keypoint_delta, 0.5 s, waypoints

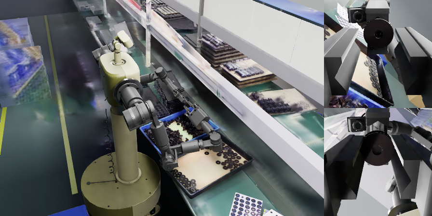R 165 1039 1545, -38 0 93, -65 71 -27, 23. L 146 1039 1590, 37 0 -93, -66 -71 -26, 30. Camera 1267, 0 56 83, 100 0 0

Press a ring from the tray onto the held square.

R497500510495503499501496501 L500500500497497499503503501
